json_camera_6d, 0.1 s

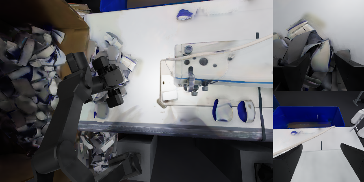R 392 -122 232, 13 -67 73, 99 1 -17, 86. L -79 -44 586, 41 -18 89, 36 93 2, 52. Camera 588, -18 -16 -97
{"right": {"position": [0.392, -0.122, 0.232], "rotation": [-0.109, -0.744, -0.659, 0.986, 0.005, -0.169], "gripper": 0.086}, "left": {"position": [-0.079, -0.044, 0.586], "rotation": [0.838, -0.309, -0.449, 0.355, 0.935, 0.020], "gripper": 0.052}}

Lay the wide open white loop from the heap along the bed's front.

{"right": {"position": [0.392, -0.122, 0.231], "rotation": [-0.108, -0.744, -0.659, 0.986, 0.005, -0.167], "gripper": 0.086}, "left": {"position": [-0.079, -0.044, 0.586], "rotation": [0.834, -0.316, -0.452, 0.360, 0.933, 0.013], "gripper": 0.047}}
